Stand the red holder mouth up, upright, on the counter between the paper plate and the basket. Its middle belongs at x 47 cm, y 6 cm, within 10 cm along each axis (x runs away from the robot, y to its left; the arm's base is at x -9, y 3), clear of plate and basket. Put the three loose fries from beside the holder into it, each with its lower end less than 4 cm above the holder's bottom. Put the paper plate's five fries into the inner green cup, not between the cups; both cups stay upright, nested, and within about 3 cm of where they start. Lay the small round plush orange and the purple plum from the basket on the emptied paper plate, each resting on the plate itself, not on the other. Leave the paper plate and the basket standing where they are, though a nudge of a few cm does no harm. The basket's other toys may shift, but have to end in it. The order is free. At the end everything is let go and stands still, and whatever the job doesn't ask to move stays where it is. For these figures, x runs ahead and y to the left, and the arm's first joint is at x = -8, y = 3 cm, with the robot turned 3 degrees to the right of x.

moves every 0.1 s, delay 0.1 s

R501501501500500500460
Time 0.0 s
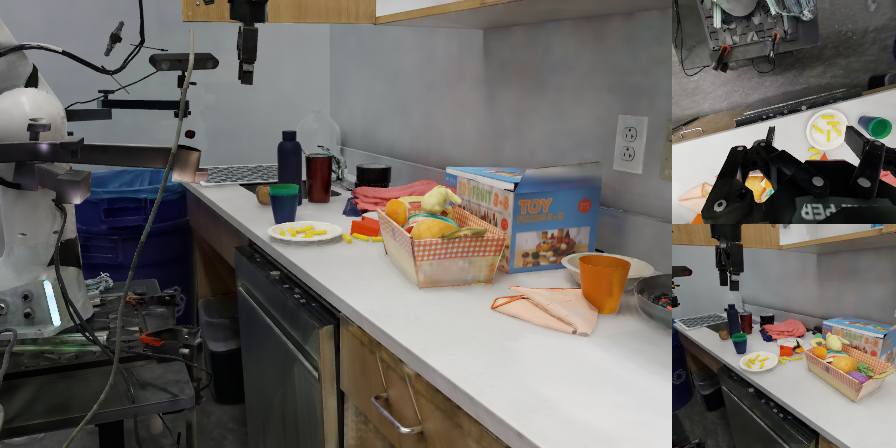C513 R455502558490599506481492598088e357436495

R501503502500500500460
R504507505500500500460
R506512509500500499460
R510519516499500499464
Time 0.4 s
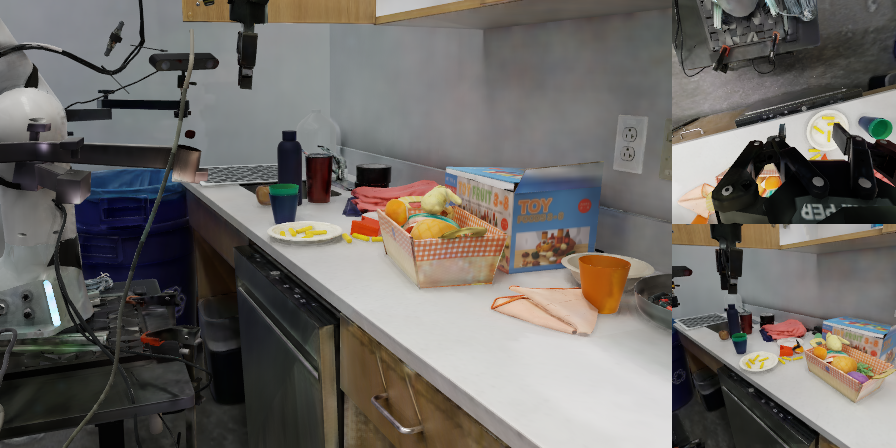C513 R455503558490599506481492598058e357435496

R513524521499500498474
R517531526499500498485
R520535528499501498495
R516527521
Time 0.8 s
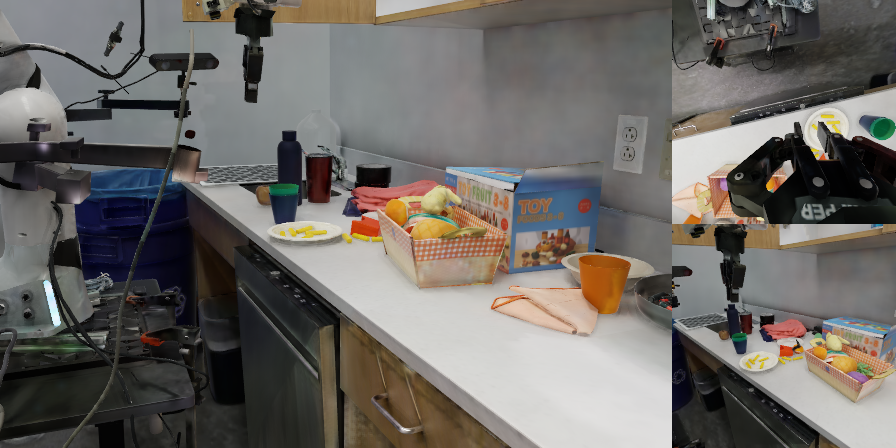C513 R458511564492600505479493598027e362434498

R517528522
R518529524499501498500
R517527523
R518531525
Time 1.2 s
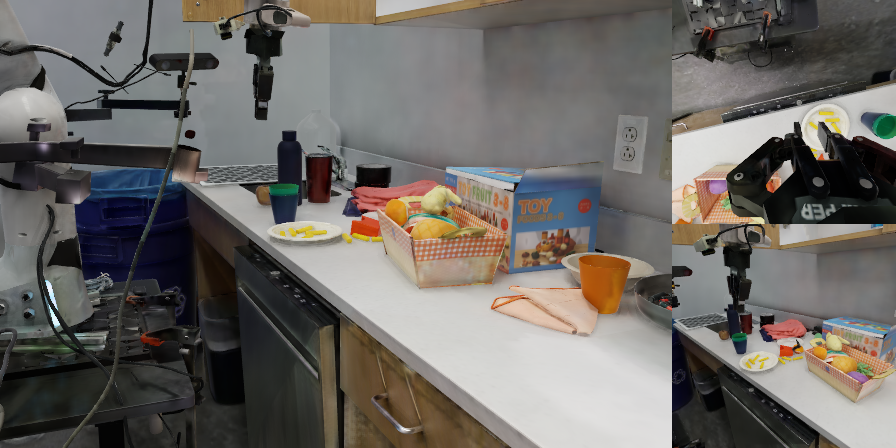C513 R462518570492600505479493598027e367434501

R520534526498501498500
R521534526498501497500
R522536528498501497500
R523536529
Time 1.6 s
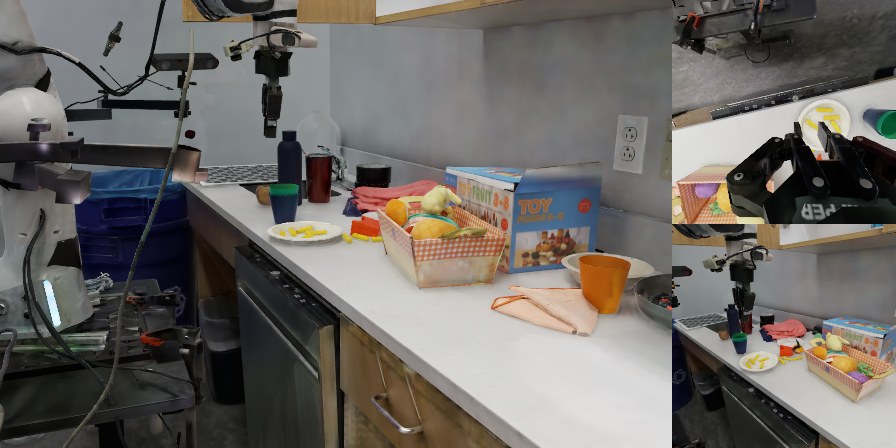C513 R465528576493600504479494598027e375433505

R524536530
R525536532
R526536533499500498500
R526536533
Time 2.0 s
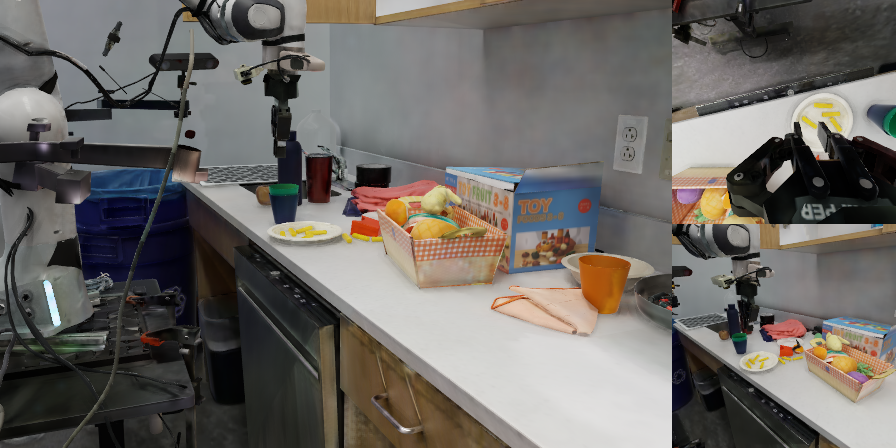C513 R470540584494600503479495598027e385434510

R521526526
R521526526
R522527527499501498500
R523530529
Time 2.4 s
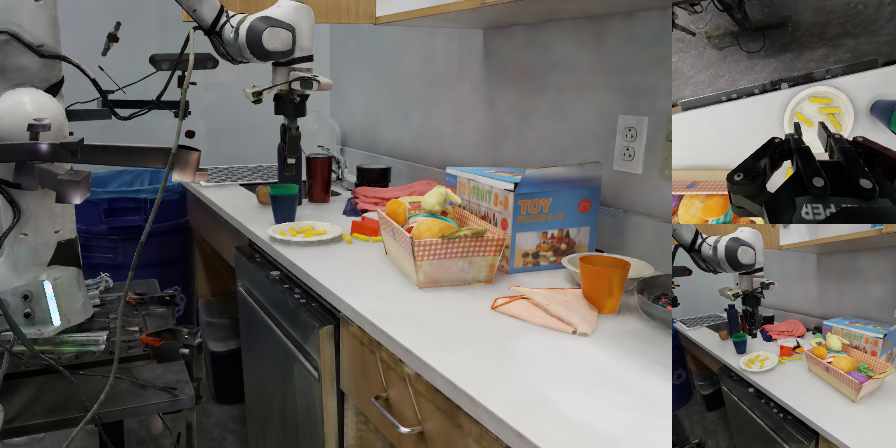C513 R474549590495600503478496598027e395437516

R524535532
R524538533499501498500
R524535531
R524536531499501498500
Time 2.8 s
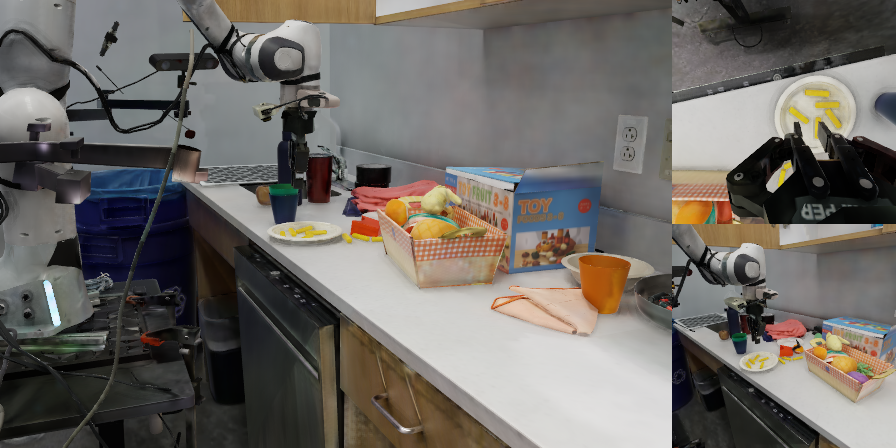C513 R478559597496600502478498598027e404441521

R524536531
R522529526500501497500
R521527523
R520524520499501497500
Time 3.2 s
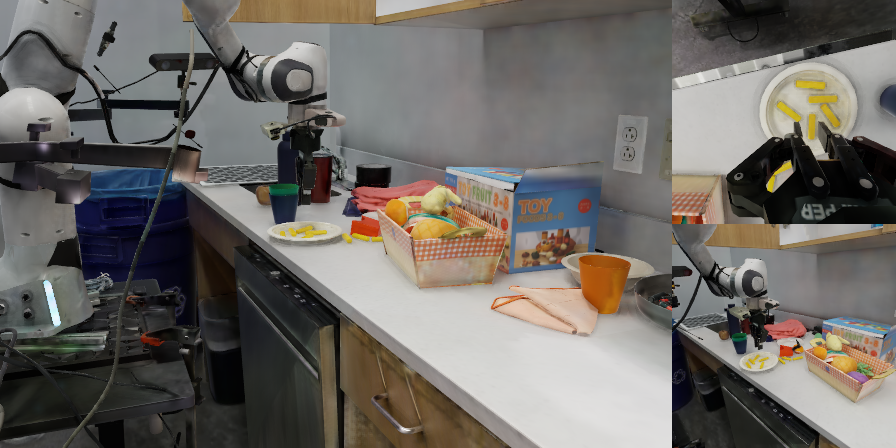C513 R482569604497600501478498598027e413446526

R519521518499501497500
R516514514
R514513512
R514511510
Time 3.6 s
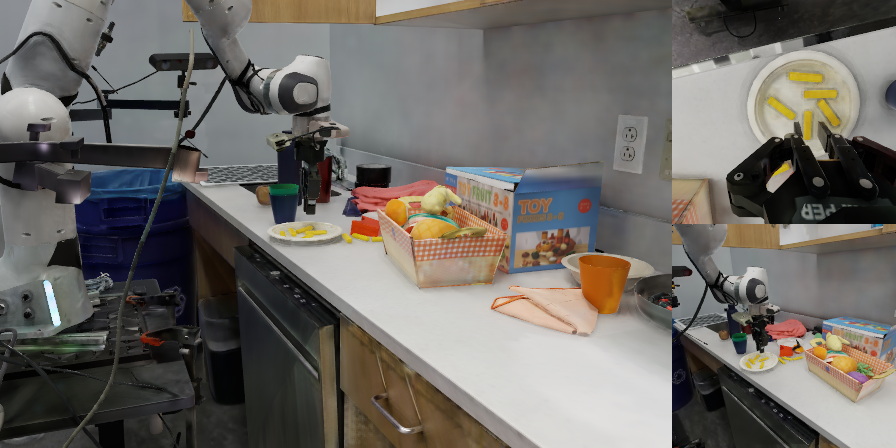C513 R484575608497600500478499598027e417450530

R513510509
R513510509
R512508508
R511508508
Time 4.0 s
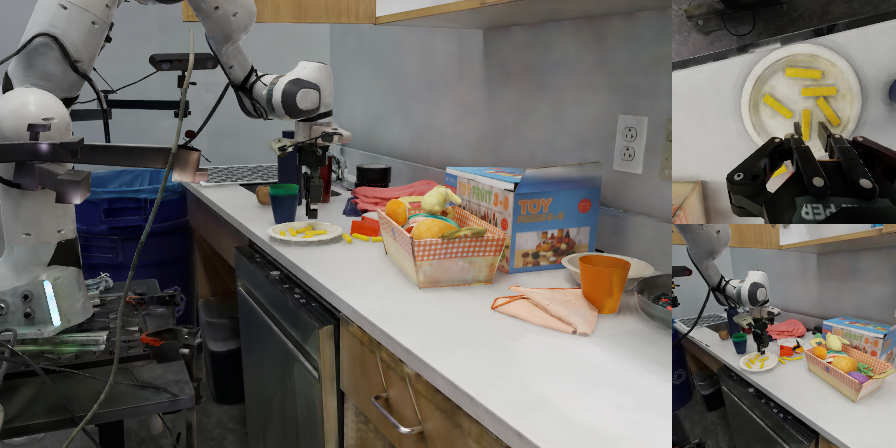C513 R485578610497600500478499598027e419452532

R511508507
R511508506
R510506505
R510504505
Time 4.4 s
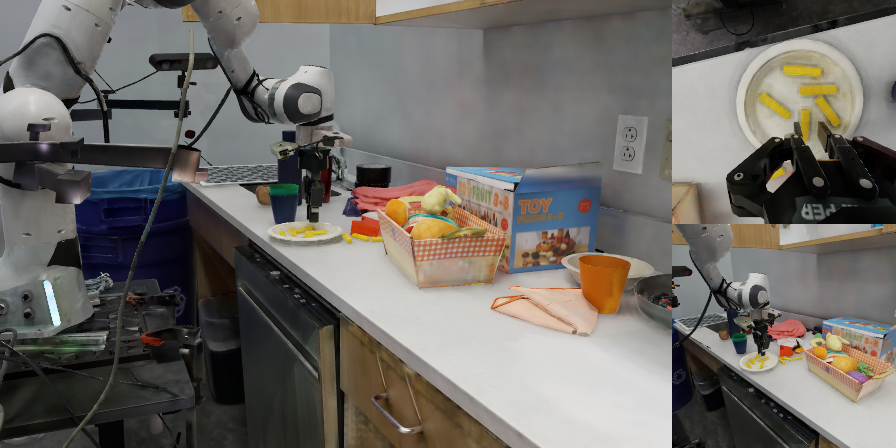C513 R486581611497600500478499598027e421454533

R509502504499501497500
R509501504499501497500
R508500504
R508500504
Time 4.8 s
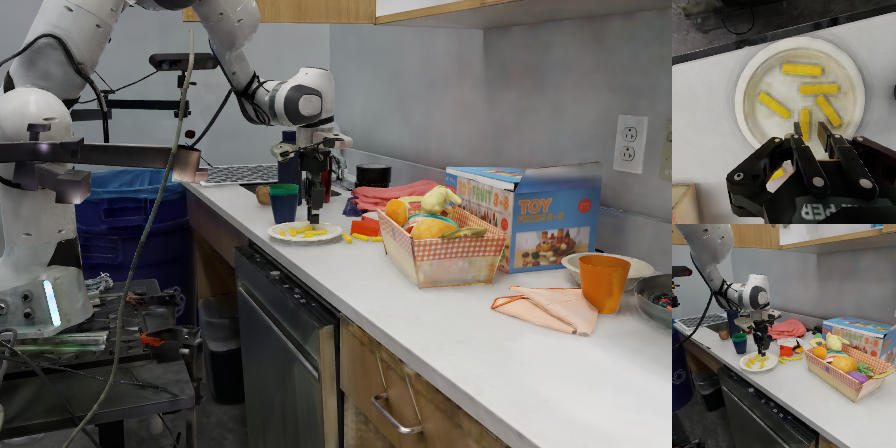C513 R486581611498600500478500598027e421455533

R507501503
R505501502
R503501501
hold
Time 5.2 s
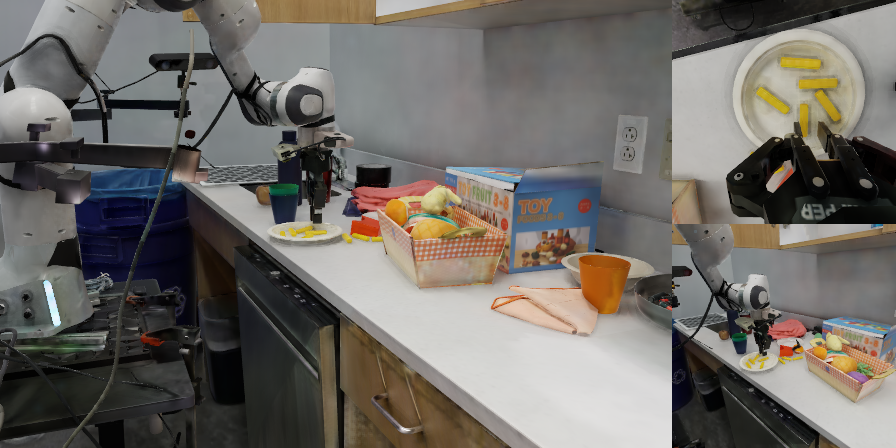C513 R488582612500600499479500598027e421455534

hold
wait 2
R499505500
R499510500
R499518500
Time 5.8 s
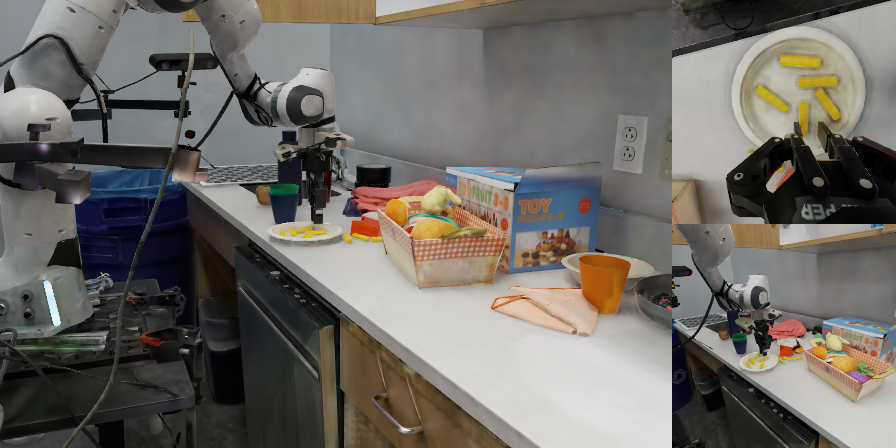C513 R488582612500600500479500598027e422456534

R499524500
R499520499
R499513499
R499505499
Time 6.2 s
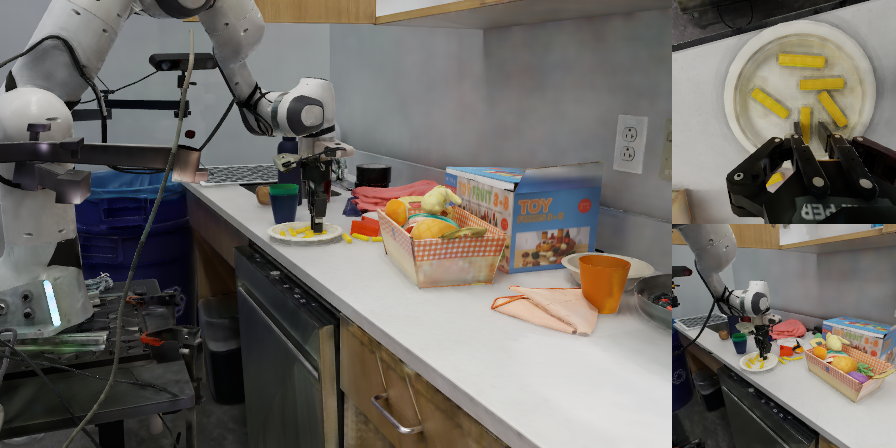C513 R488588612500600499479501598027e423458536

R500500500
hold
hold
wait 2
R499499499500499500473
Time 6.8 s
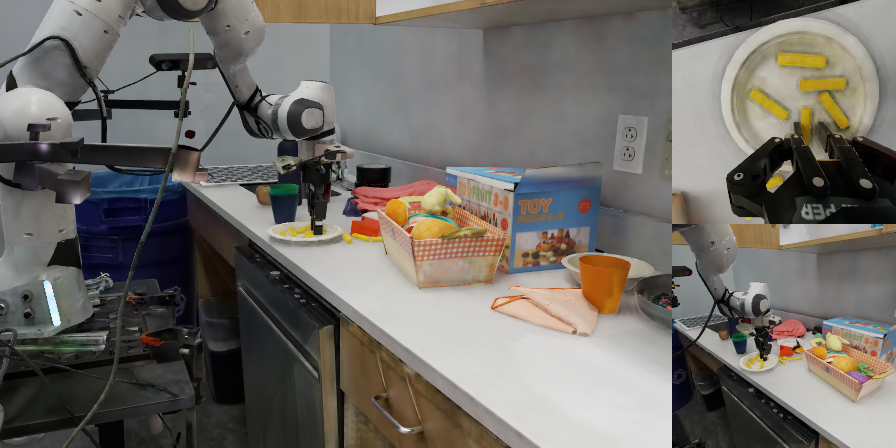C513 R488589612500600500479500598027e424458536

R499499499500499500473
R499499499500499500477
R499499499500499500487
R498494498500499500489
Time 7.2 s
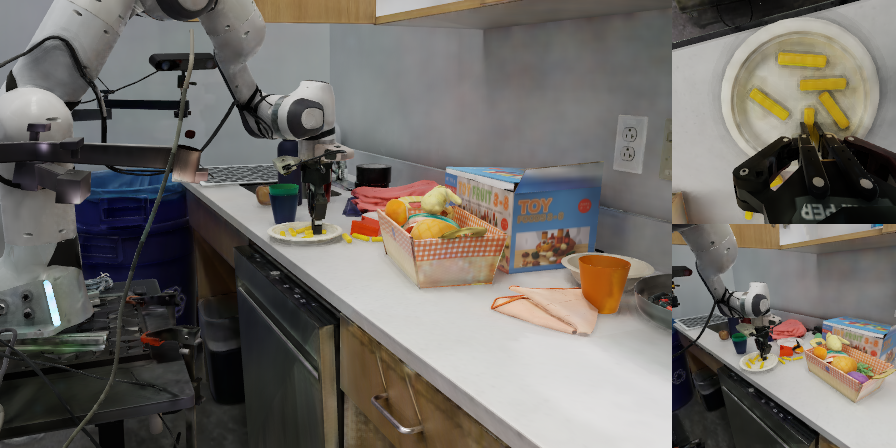C513 R488589612500600500479500598012e424458536

R497488497500499500489
R495472498500499500489
R493458498500498501490
R486445506500495501490
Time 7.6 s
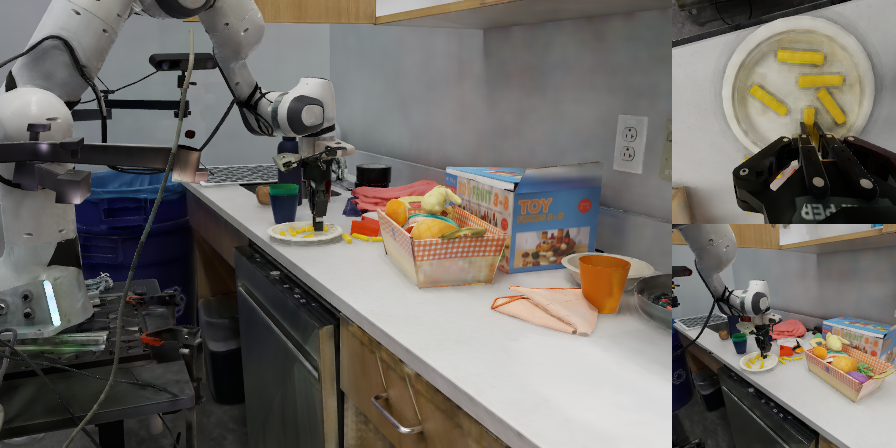C513 R489585613501600500479500598012e422457535

R479436514500492502490
R471439527500489503490
R467446536499488504490
R467464541499488504490
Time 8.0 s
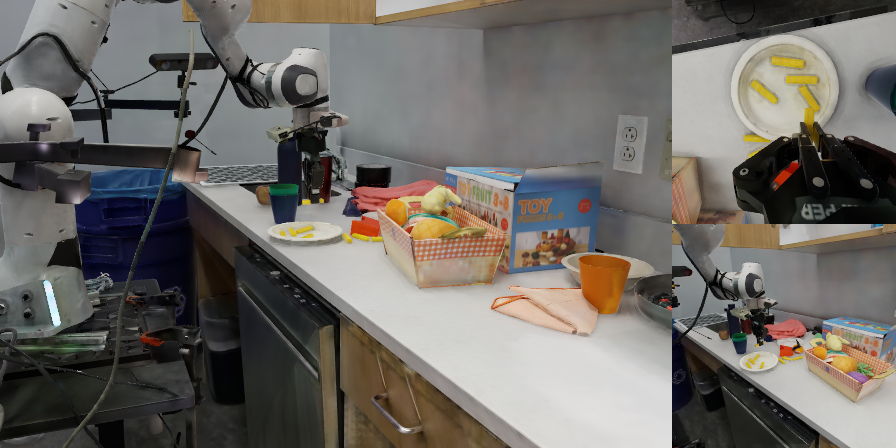C513 R485568618503600500472501596012e417451533

R468481542499489504490
R474493536500490504490
R478500534500490504490
R482504532499491504490
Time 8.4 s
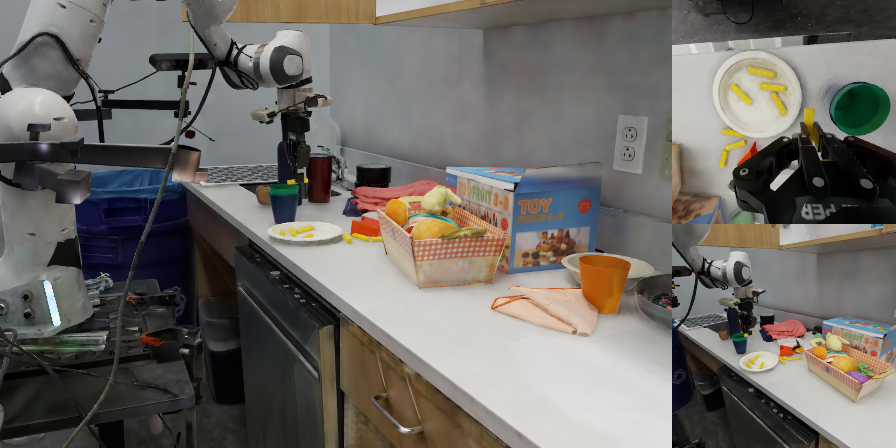C513 R476560630503600501463501593012e413450536

R485505530499491504490
R489505525499493503490
R492504521499493503490
R493503517498493503490
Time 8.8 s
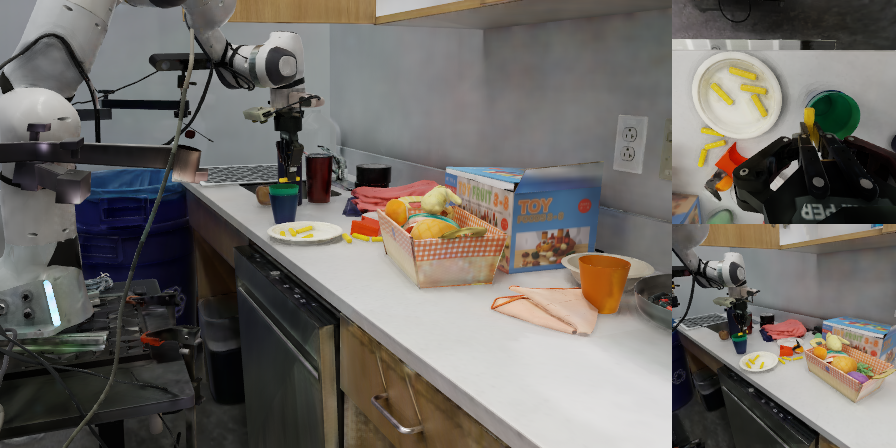C513 R470560639502600501457500590012e413453540

R494502515498493503490
R494502514499494503490
R495503513499494502490
R495503511499495502490
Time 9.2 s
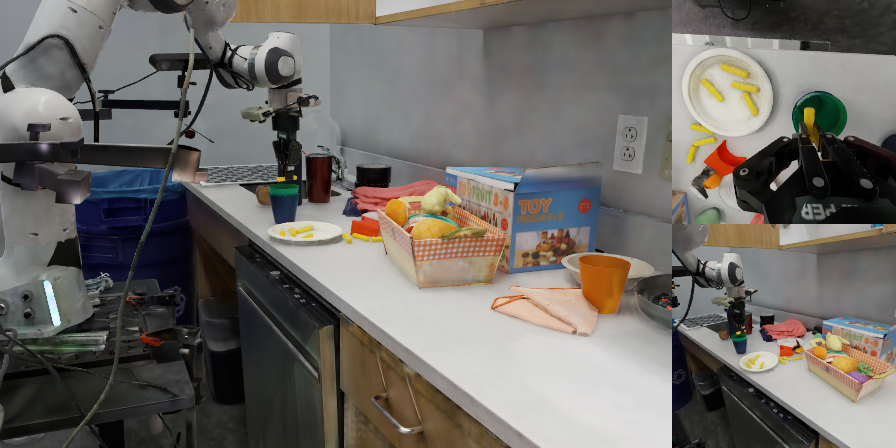C513 R469560642502600501453500589012e414454541

R495503510499494502490
R494502510498494503490
R496502508498495503490
R497502506499496503490
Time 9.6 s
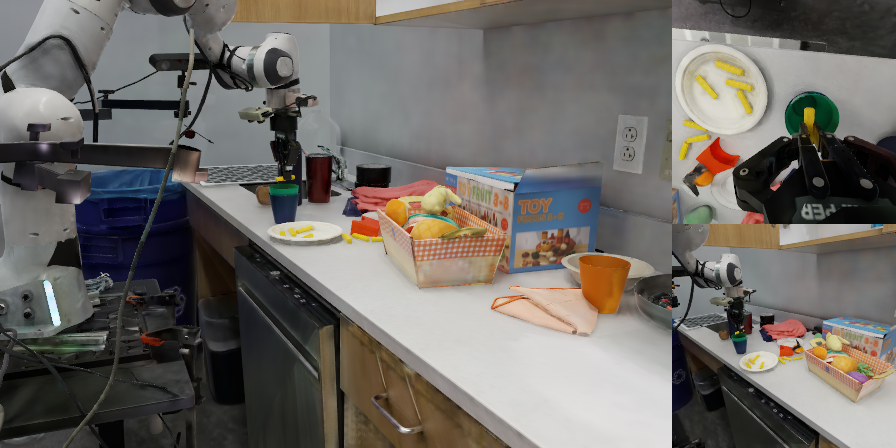C513 R467561644502600501451500587012e414455543

R499502504499497503490
R499503502499497503490
R499502502499498502490
R499502502499498502490
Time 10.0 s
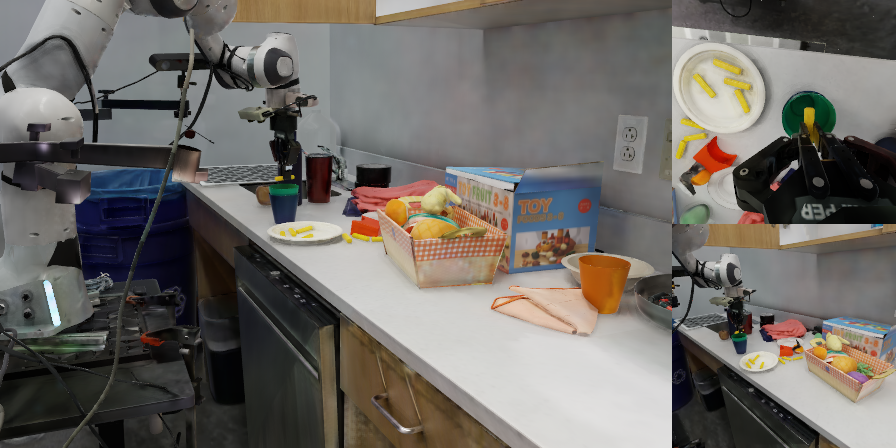C513 R467561645502600501449500586012e414456543

R499502502499498502490
hold
hold
hold
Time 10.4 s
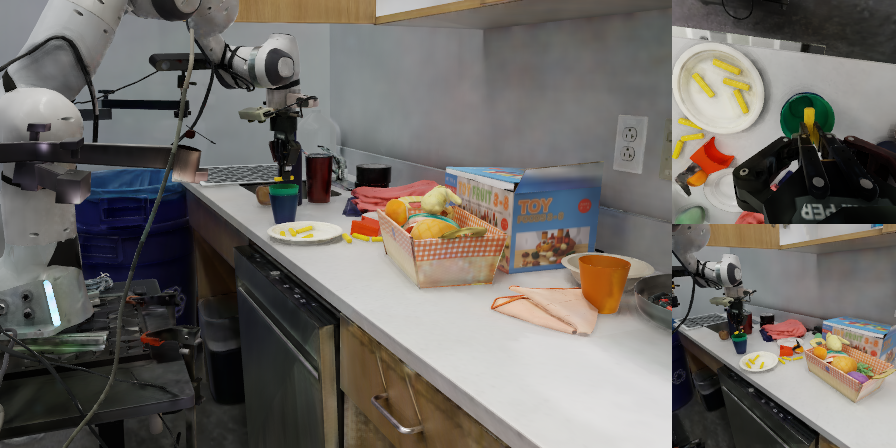C513 R467561646500600500448500585012e415457544

hold
hold
hold
hold
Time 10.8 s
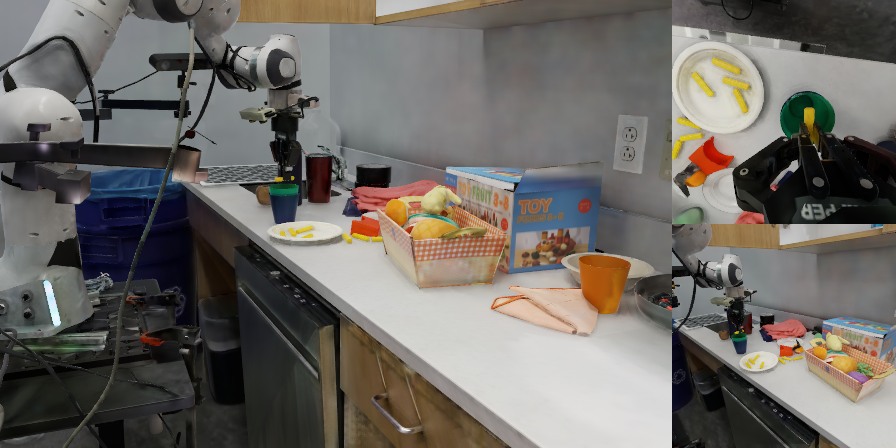C513 R467561646500600500448500585012e415457544

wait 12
R498504499
R497509500
R497522500
R497532501
R499539504
R501541505
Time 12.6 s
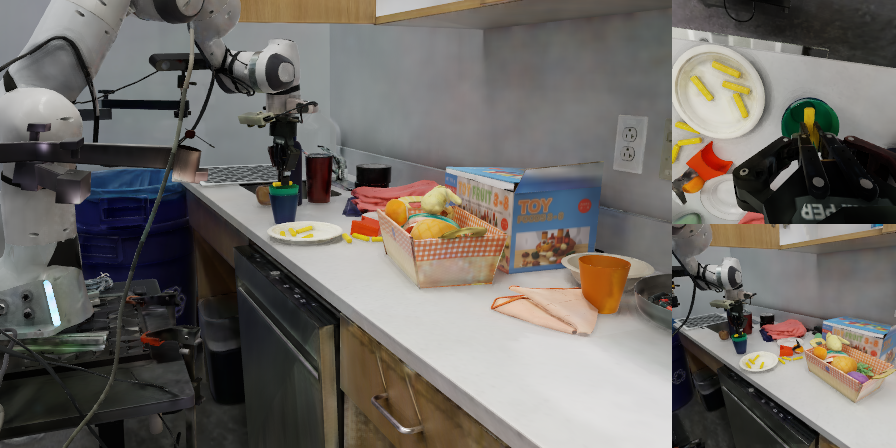C513 R466566645499600498447501585012e416458545

R503532506
R504521506502502499490
R504511506502502499490
R503505506502502498490
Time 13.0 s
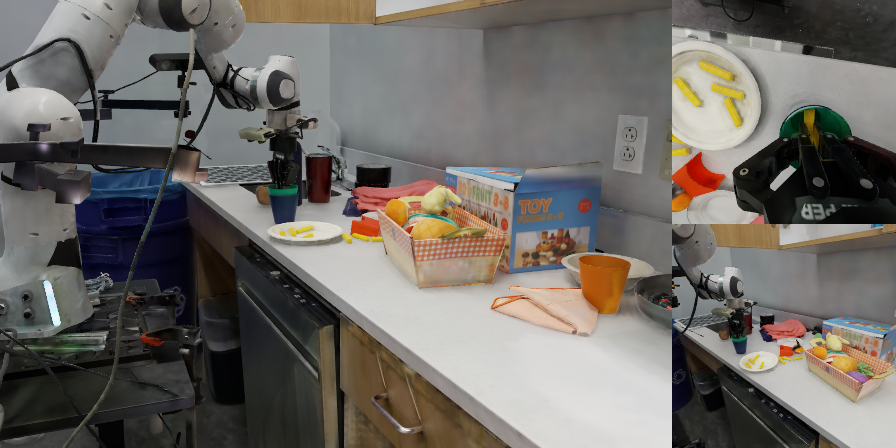C513 R465574644498600498446501584012e418461546

R503503506502502498514
R503503506502502498514
R503504506502502498514
R502504504
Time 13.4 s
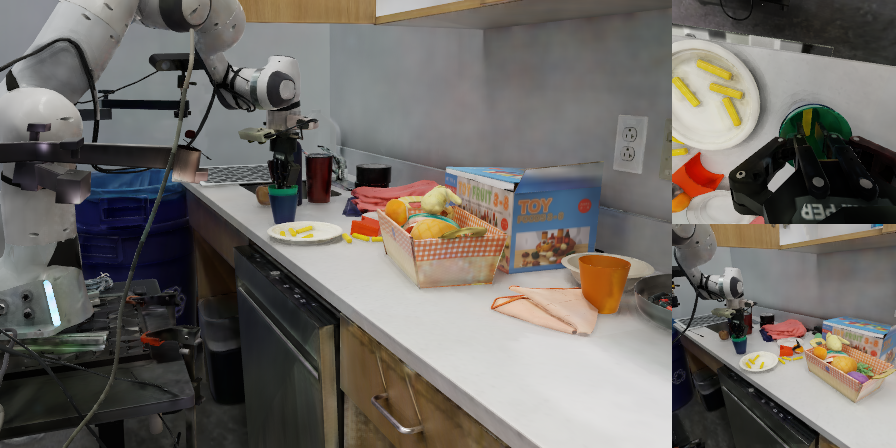C513 R466574645499600499447500585026e418461546

R501499502
R499492499
R499478498
R499465496
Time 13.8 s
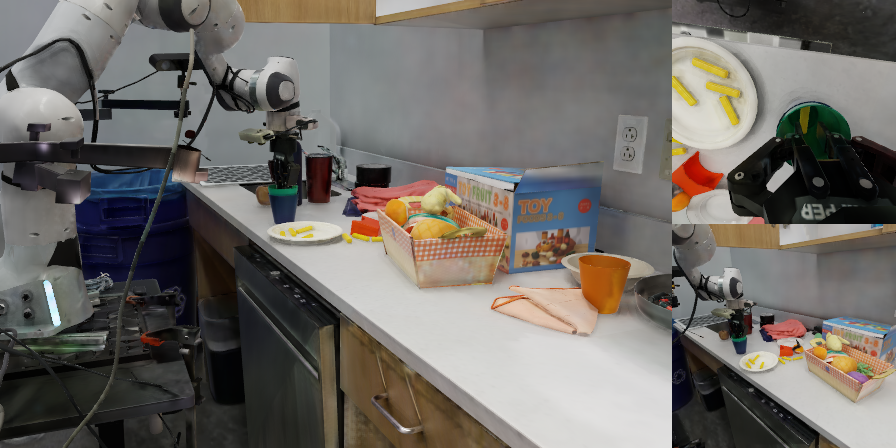C513 R466574646500600500448500585025e417461546

R501459490500497500500
R502458483499495501500
R507469471498491502500
R510480461498488503500
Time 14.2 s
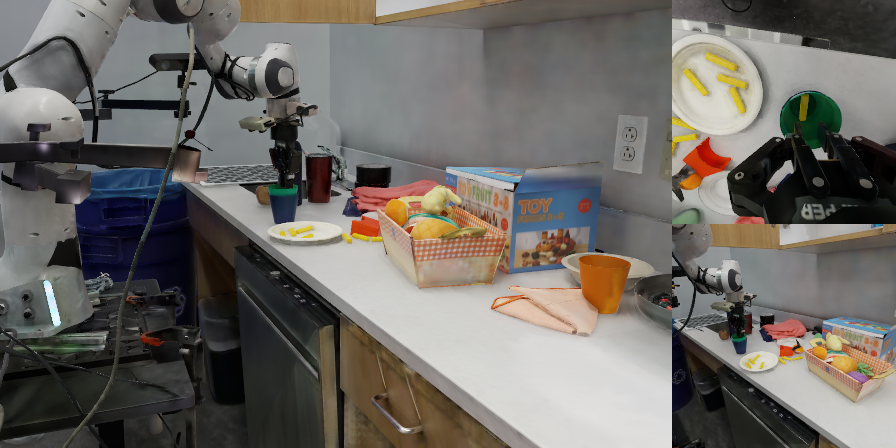C513 R468565646503600501446501584025e416458544

R513490453499487504500
R513495449499486504500
R507495459500489504500
R506501462501488503500
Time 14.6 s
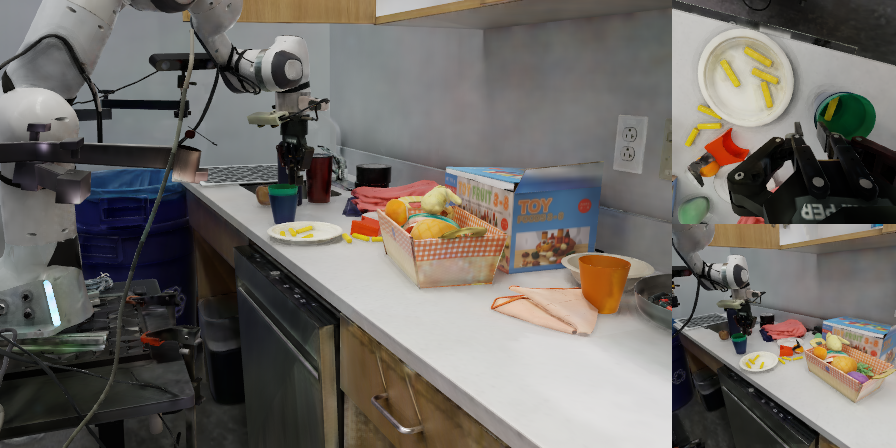C513 R475563634503600499438503578025e416454539

R505507464501488503500
R502508470501489503500
R502517474502490503500
R501521479502490503500
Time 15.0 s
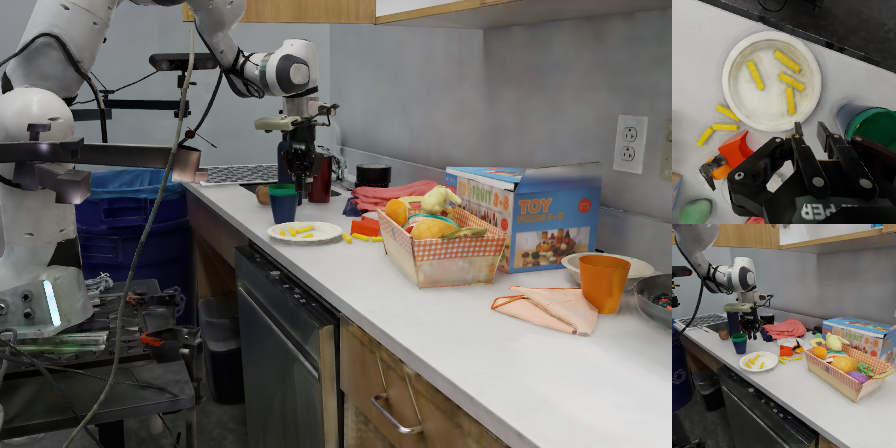C513 R480566624502600498431503572025e416452535

R500523482502490502500
R499517488502492502500
R499517493502494502500
R500516496501496502500
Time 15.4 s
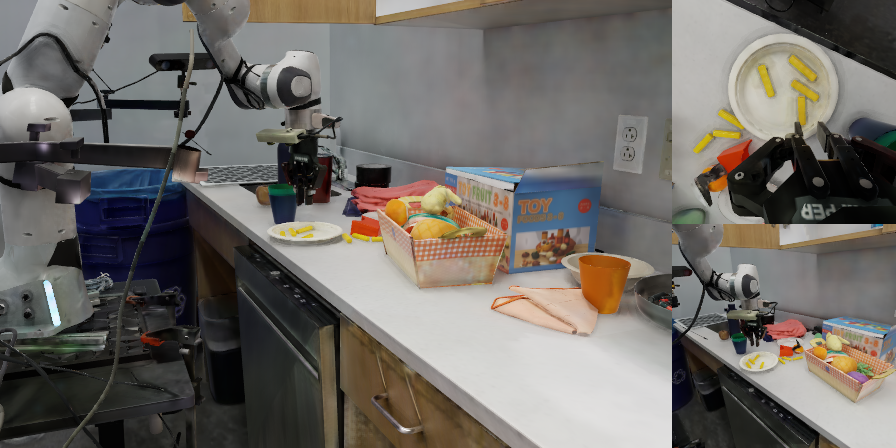C513 R481573619501600499427502568025e418452534

R500516498501496501500
R501515499501496501500
R502514499501496501500
R502512498501497501500
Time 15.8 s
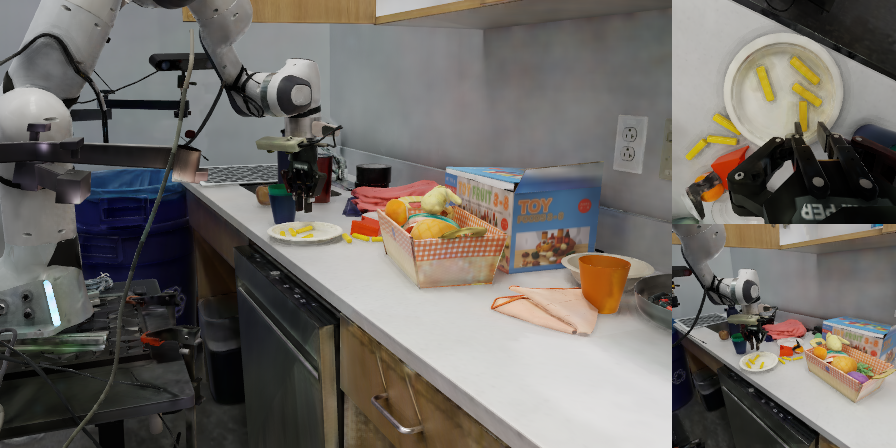C513 R480577618500600499426501567025e419453534

R502509498501497501500
R502508498501497500500
R502508499501497500500
R502507499
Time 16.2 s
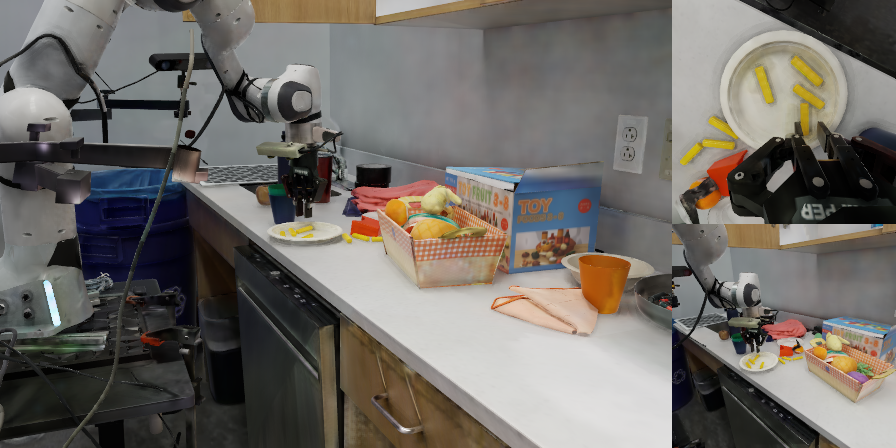C513 R480580618500600500425501567025e420455535

R502505499
R502503499
R502502499
hold
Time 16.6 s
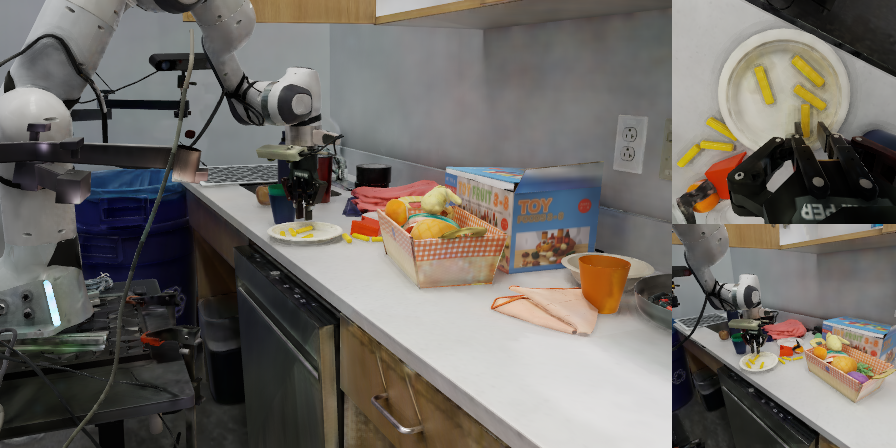C513 R480581618500600500425501566025e421455535

hold
hold
hold
hold
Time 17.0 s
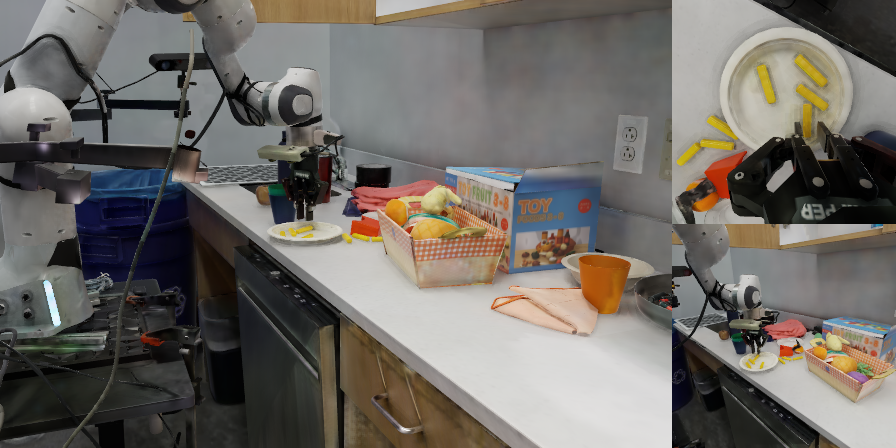C513 R481582618500600500424500565025e421455535

hold
R498499502
R498499502
R499505502500499501500
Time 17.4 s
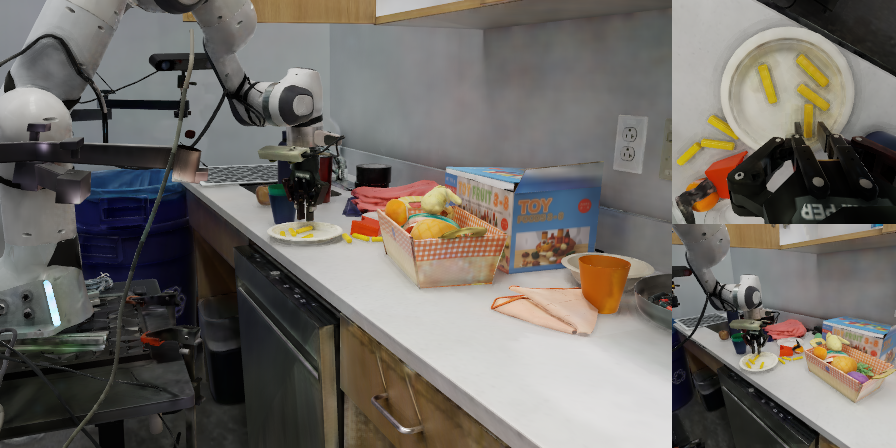C513 R481582618500600500424500565025e421455535

R500510501500498501500
R501518501
R502524501
R502520501
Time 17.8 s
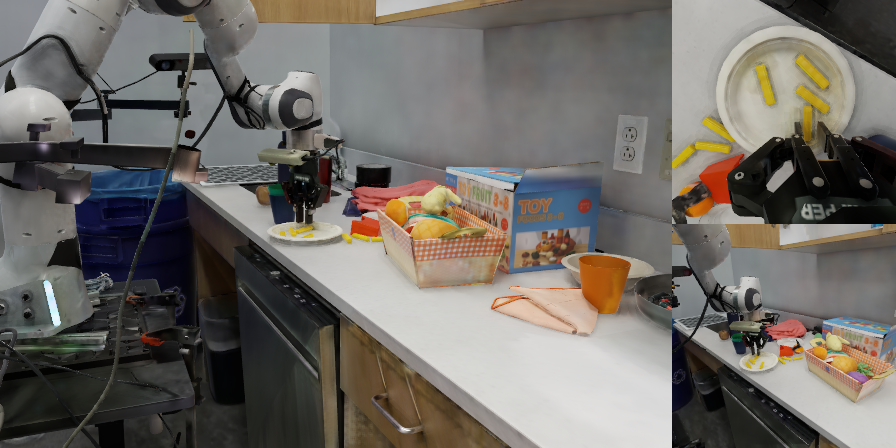C513 R480584618500600500423500564025e422456535

R503513501
R504506501
R505500501
R505498501
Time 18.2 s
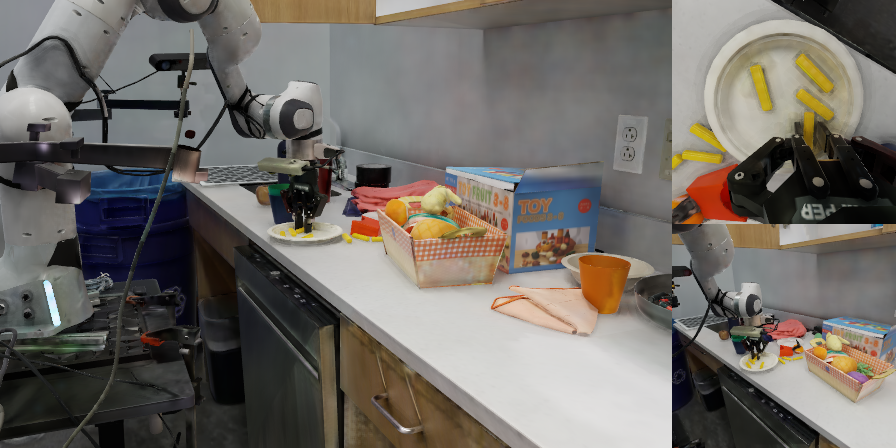C513 R480589618499600500422499563025e424458536

R505498501
R504499500
R503500500
R502500499499500499475
